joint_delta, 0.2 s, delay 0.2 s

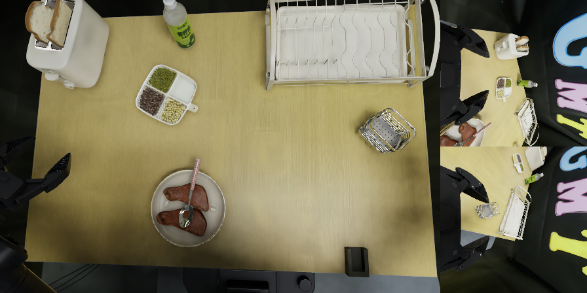R joints 3 -8 -47 -130 33 48 93, 377 -449 241, 76 29 -59, 37 -93 3, 92. L joints 11 17 45 -132 -18 54 -81, 380 447 239, 76 -30 -58, -39 -92 -3, 92. Camera 300 1 854, 12 9 -99, 1 -100 -9

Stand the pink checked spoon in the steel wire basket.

R488499530509497484494500
